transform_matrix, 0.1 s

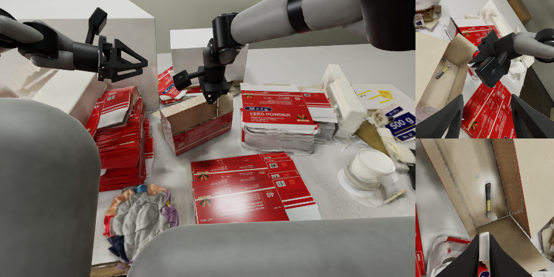R 581 27 160, 17 7 -98, 96 21 18, 10. L 533 202 297, 31 -88 -35, -56 -47 68, 49. Base. Camera 59 61 543, 68 -4 -73, -4 -100 1
right matrix: -0.222 0.960 0.170 0.581 0.975 0.213 0.070 0.027 0.031 0.181 -0.983 0.160; gripper: 0.010
left matrix: 0.770 -0.557 0.309 0.533 0.015 -0.469 -0.883 0.202 0.637 0.685 -0.354 0.297; gripper: 0.049
base: 0.000 0.000 0.000

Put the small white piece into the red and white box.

right matrix: -0.285 0.943 0.172 0.584 0.958 0.275 0.079 0.058 0.028 0.188 -0.982 0.156; gripper: 0.000
left matrix: 0.771 -0.557 0.309 0.533 0.014 -0.470 -0.883 0.202 0.636 0.685 -0.355 0.297
